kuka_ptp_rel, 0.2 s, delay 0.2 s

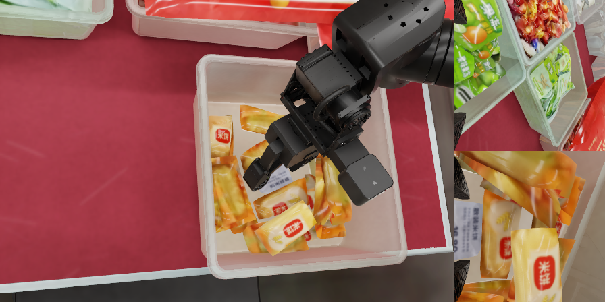R joints -72 -31 108 -89 27 -50 68, 256 -128 10, -28 -12 -95, -41 91 0, 68. L joints 21 22 66 -110 -3 28 -95, 271 541 223, 70 -44 -57, -52 -85 1, 92. Camera 157 198 699, 19 -33 -92, -7 -94 33

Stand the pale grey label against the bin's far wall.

R: PTP_REL {A1 0.01, A2 0.00, A3 0.02, A4 -0.04, A5 0.06, A6 -0.01, A7 0.02}
R: GRIP(51.3)
